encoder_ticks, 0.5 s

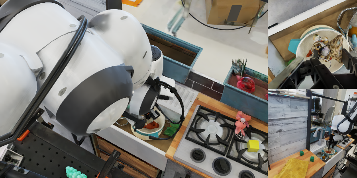R joints -20 61 10 -103 -28 162 31, 582 -65 14, 1 3 -100, 35 94 3, 46. Camera 138 -318 949, 46 30 -83, 54 -84 0
1815,2746,2167,873,1734,3896,2405,46

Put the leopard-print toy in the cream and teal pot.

1849,2808,2132,932,1720,3926,2417,9
